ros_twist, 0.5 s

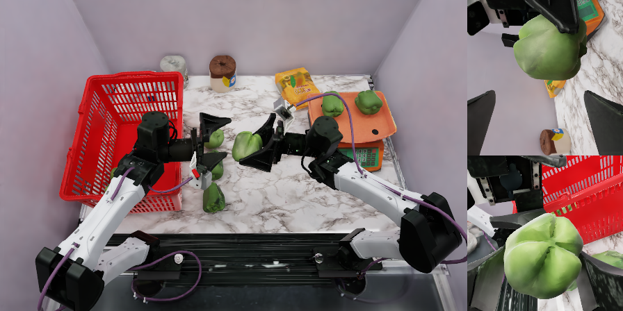R 228 14 303, 10 99 7, 92 -7 -38, 77. L 245 67 319, 14 -98 -17, -38 11 -92, 103. Camera -159 45 959, 49 0 -87, 0 -100 0

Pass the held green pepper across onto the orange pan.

right_twist: {linear: {x: 0.109, y: -0.237, z: -0.042}, angular: {x: -0.28, y: 0.12, z: -0.80}}
right_gripper: {position: 0.036}
left_twist: {linear: {x: 0.023, y: 0.178, z: 0.082}, angular: {x: -0.05, y: 0.78, z: 1.15}}
left_gripper: {position: 0.104}
